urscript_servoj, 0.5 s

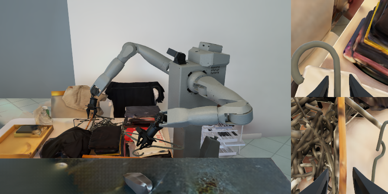R joints 57 -159 -5 81 -100 6 31, 716 -279 108, 29 36 -89, 91 -38 14, 34. L joints 78 87 -92 -123 128 17 -44, 537 362 168, 63 -8 -77, 18 -95 24, 28. Torso joints -384. Base. Head -6 64. Camera 983 1616 963, -34 -88 -34, -93 36 0
servoj([0.9918, -2.7819, -0.0859, 1.4099, -1.7385, 0.1019, 0.5394]) # right
rq_move(158) # right
servoj([1.3665, 1.5107, -1.6035, -2.1520, 2.2382, 0.3052, -0.7708]) # left
rq_move(175) # left
set_torso([-0.384])
set_base([0.000, 0.000, 0.0000])
set_head([-0.1026, 1.1085])

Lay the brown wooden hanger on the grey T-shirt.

servoj([1.0285, -2.8518, -0.0541, 1.3649, -1.8148, 0.1357, 0.5374]) # right
rq_move(159) # right
servoj([1.4375, 1.5519, -1.5288, -2.2071, 2.3620, 0.4045, -0.8620]) # left
rq_move(173) # left
set_torso([-0.401])
set_base([0.000, 0.000, 0.0007])
